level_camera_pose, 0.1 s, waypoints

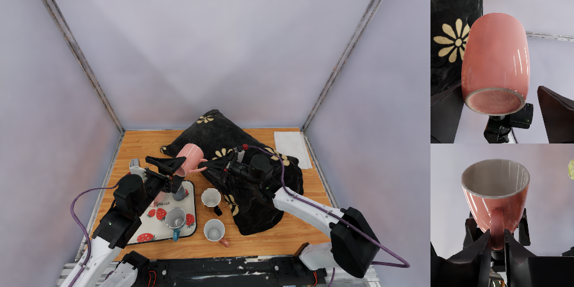R -26 580 358, -90 -2 43, -10 98 -16, 13. L -111 559 334, 41 18 89, 9 -98 16, 83. Camera 891, 1 79 62, 100 -1 0
R493645340410498543490598484013 L472640334541518589509402516083

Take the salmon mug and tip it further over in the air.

R493644339410496543489598485000 L473641334542519589509402517085
